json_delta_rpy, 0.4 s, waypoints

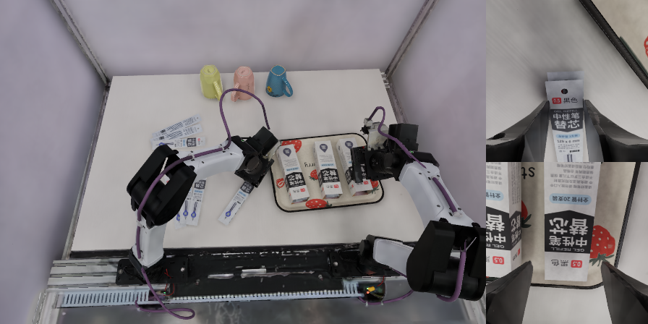R 253 -336 89, 47 7 -88, 14 -99 -1, 73. L 274 10 24, 25 -19 -95, -60 -80 0, 34. Camera -115 39 907, 46 0 -89, -3 -100 -1

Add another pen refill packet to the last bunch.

{"right": {"position": {"x": -0.6, "y": -0.6, "z": -0.4}, "rotation": {"roll": -0.1, "pitch": -0.1, "yaw": -0.5}, "grip": 0.89}, "left": {"position": {"x": 3.8, "y": -3.6, "z": 4.5}, "rotation": {"roll": -0.6, "pitch": -0.8, "yaw": 0.1}, "grip": 0.35}}
